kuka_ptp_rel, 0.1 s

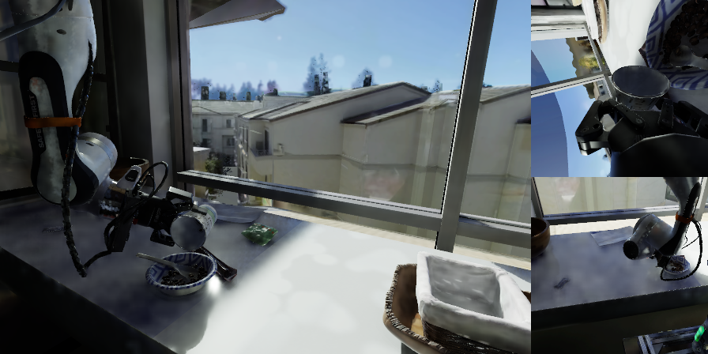R joints 6 17 18 -147 -105 110 82, 496 2 99, 64 -68 -36, -11 38 -92, 78. Camera 5 -468 374, 84 49 -22, 51 -86 2

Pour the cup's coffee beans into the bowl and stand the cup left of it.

PTP_REL {A1 -0.27, A2 -0.31, A3 0.00, A4 -0.40, A5 -0.22, A6 0.20, A7 2.72}
GRIP(77.7)
